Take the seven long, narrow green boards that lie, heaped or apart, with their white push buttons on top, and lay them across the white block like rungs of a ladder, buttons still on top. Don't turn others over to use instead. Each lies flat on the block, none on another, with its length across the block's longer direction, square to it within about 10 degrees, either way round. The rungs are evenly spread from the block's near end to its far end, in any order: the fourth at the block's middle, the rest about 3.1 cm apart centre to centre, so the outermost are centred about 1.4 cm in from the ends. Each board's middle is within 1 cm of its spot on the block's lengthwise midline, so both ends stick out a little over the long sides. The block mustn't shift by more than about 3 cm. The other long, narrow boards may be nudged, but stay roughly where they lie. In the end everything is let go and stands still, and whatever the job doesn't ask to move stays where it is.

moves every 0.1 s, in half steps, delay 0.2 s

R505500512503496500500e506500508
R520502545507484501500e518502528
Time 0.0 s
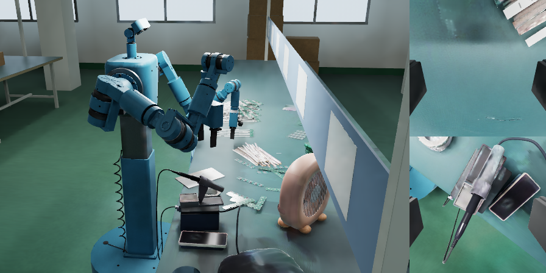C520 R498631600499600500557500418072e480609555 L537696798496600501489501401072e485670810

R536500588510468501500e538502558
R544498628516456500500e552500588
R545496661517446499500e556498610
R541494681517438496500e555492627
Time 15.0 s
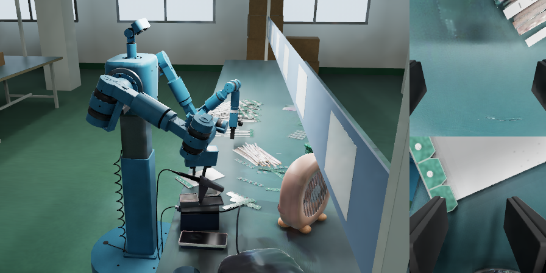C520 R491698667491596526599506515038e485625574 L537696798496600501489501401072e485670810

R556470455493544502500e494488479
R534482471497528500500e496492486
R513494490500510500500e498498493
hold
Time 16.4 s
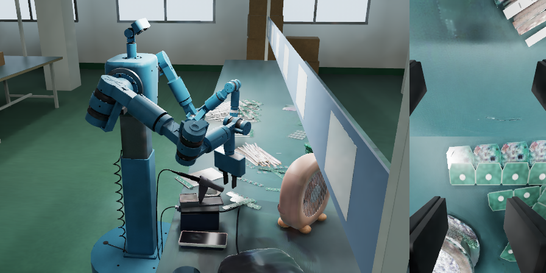C520 R526698639505599513566506425038e481627567 L537696798496600501489501401072e485670810

R512514473497520503500e497508500
R501502496
hold
hold
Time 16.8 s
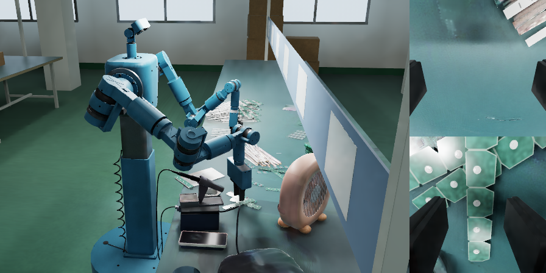C520 R533704628505600508539505408038e479631566 L537696798496600501489501401072e485670810

hold
R504510498501500493500e492506491
R513528497502502476500e472520471
R513536497503502466500e457530458
R502526501505500473500e461526465
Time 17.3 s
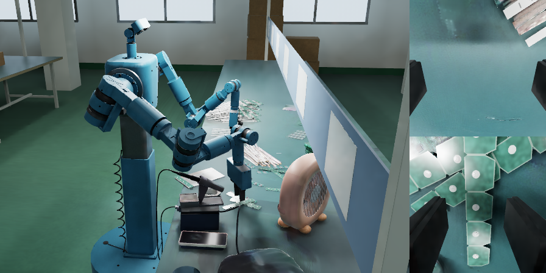C520 R534705628511599508539503408038e478632565 L537696798496600501489501401072e485670810

R497512500503500490500e482512485
R497504497
hold
hold
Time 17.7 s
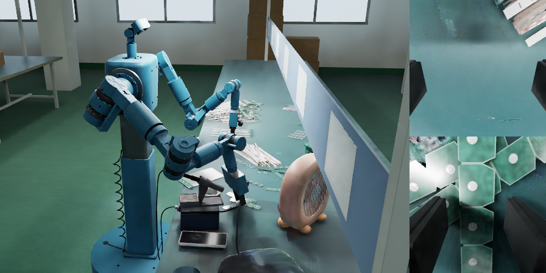C520 R535709628525596510538500408038e471636559 L537696798496600501489501401072e485670810

hold
R502504501e500502503
R500510500e499504502
R500510500e499504502
R500506500e499504502
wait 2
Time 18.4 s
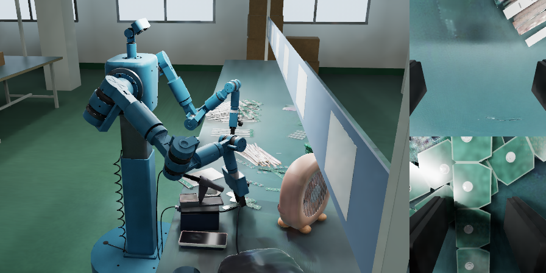C520 R535710627525596510538500407038e471637559 L537696798496600501489501401072e485670810

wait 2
R500500500500500500495
R500500500500500500495
R500500500500500500491
R500500500500500500491
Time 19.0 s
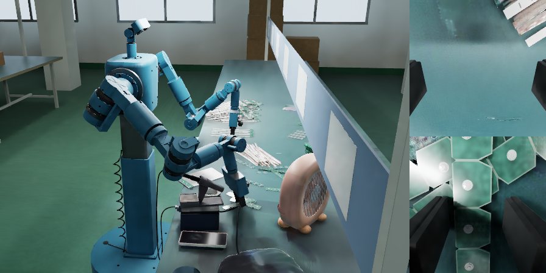C520 R535711627525596510538500407035e471637559 L537696798496600501489501401072e485670810

R500500500498500499491
R500500500498500499491
R500498500500500500491
R500500500500500500491
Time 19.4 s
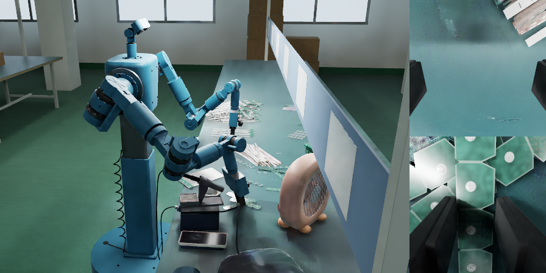C520 R536711627526596510538499407024e471637559 L537696798496600501489501401072e485670810

R500500500500500500495
R500500500500500500495
R500492500500500500495
R500484500500500500505
